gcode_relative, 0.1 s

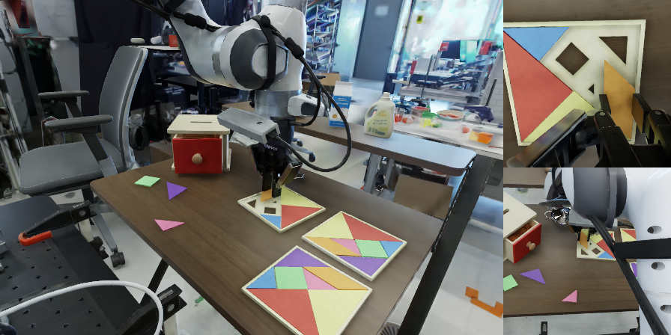R 677 10 19, 0 -1 -100, 9 100 -1, 29. Camera 249 -348 318, 65 64 -41, 71 -70 4

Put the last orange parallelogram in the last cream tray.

G91 G1 X0.0 Y0.0 Z0.0 A0.0 B0.0 C0.0 S0.0
